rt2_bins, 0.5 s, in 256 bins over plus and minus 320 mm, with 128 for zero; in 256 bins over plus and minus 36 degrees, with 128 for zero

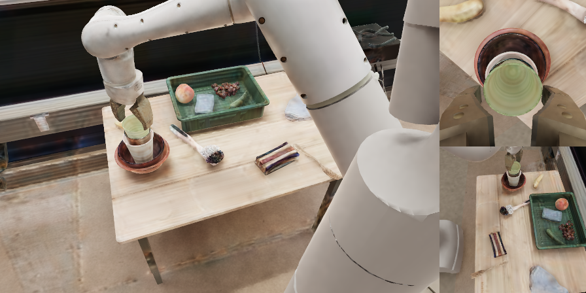R 577 282 182, 0 0 -100, -69 -73 0, 102. Camera -108 255 754, 65 -22 -72, -31 -95 0

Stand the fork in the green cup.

0 118 95 136 132 132 153 98
